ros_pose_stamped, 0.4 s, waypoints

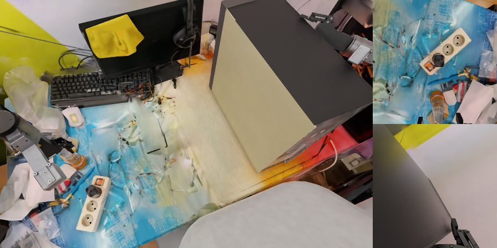R 480 -441 422, 76 63 12, 26 -47 84, 30. L 443 337 228, -1 1 -100, -34 94 1, 59. Camera 119 68 832, 42 -18 -89, -39 -92 0
right_pose: {position: {x: 0.4796, y: -0.4415, z: 0.4216}, orientation: {x: 0.436, y: 0.501, z: 0.738, w: 0.121}}
right_gripper: {position: 0.0302}
left_pose: {position: {x: 0.4432, y: 0.3367, z: 0.2285}, orientation: {x: 0.173, y: -0.985, z: -0.004, w: 0.005}}
left_gripper: {position: 0.0595}

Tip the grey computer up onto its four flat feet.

right_pose: {position: {x: 0.4796, y: -0.4411, z: 0.4231}, orientation: {x: 0.432, y: 0.499, z: 0.741, w: 0.121}}
right_gripper: {position: 0.0704}
left_pose: {position: {x: 0.4430, y: 0.3368, z: 0.2283}, orientation: {x: 0.174, y: -0.985, z: -0.003, w: 0.006}}
left_gripper: {position: 0.0603}
